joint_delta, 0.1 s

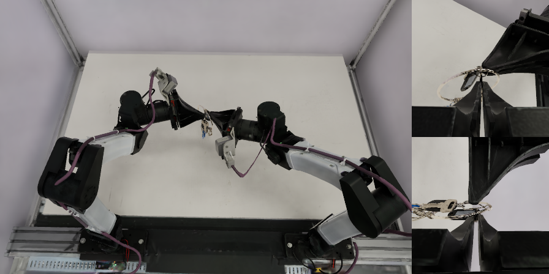R joints 35 87 45 28 -39 -81, 325 15 214, 28 94 -19, 33 9 94, 1. L joints -16 93 43 56 57 -27, 334 54 213, 27 -96 -2, -89 -26 36, 2. Camera -171 21 956, 50 1 -87, 2 -100 0

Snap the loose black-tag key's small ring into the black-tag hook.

R505502500500489499499 L500500500500501500498
